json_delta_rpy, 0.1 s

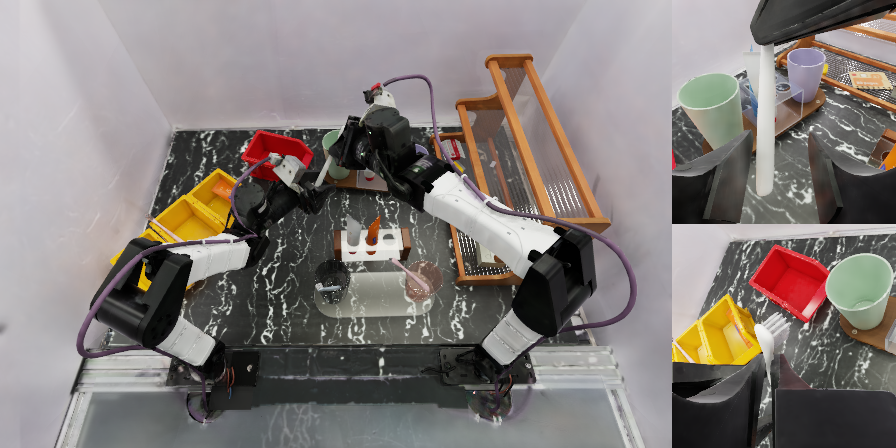R 404 22 284, 80 50 -32, 32 -82 -48, 7. L 374 49 209, 65 -76 9, -76 -65 0, 42. Camera -123 11 849, 51 2 -86, 0 -100 -2

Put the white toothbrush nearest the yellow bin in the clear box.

{"right": {"position": {"x": 0.0, "y": 0.1, "z": -0.4}, "grip": 0.00}, "left": {"position": {"x": 0.5, "y": 0.7, "z": 1.1}, "rotation": {"roll": -0.1, "pitch": 0.3, "yaw": 0.4}}}
